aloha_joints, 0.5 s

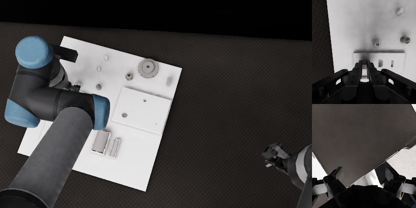R joints -203 -116 116 -89 -91 17, 328 -247 310, -1 -1 -100, -64 -77 1, 85. L joints -188 -65 108 -134 -90 6, 580 301 41, 0 0 -100, -24 -97 0, 9. Camera 239 20 1111, 28 1 -96, 4 -100 0
[-3.286, -1.126, 1.891, -2.338, -1.569, 0.101, 0.11, -3.542, -2.032, 2.031, -1.560, -1.584, 0.289, 1.00]

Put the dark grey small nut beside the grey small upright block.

[-3.287, -1.153, 1.885, -2.307, -1.568, 0.100, 0.35, -3.542, -2.032, 2.031, -1.560, -1.584, 0.289, 1.00]
